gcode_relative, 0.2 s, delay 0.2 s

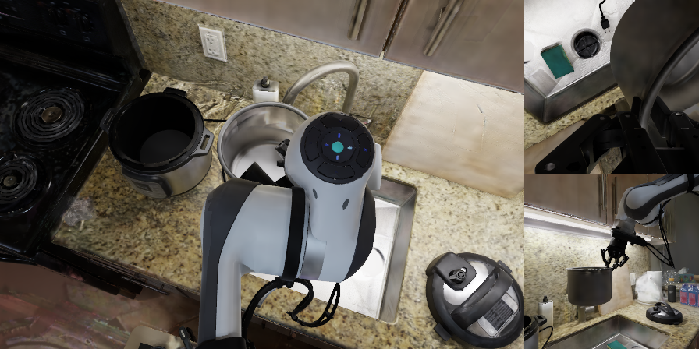R 455 -15 498, 37 8 -93, 48 83 26, 11. Camera 147 -18 1105, 43 11 -90, 25 -97 0

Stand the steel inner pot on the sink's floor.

G91 G1 X-3.9 Y-28.7 Z-37.8 A0.0 B0.0 C3.2 S0.0
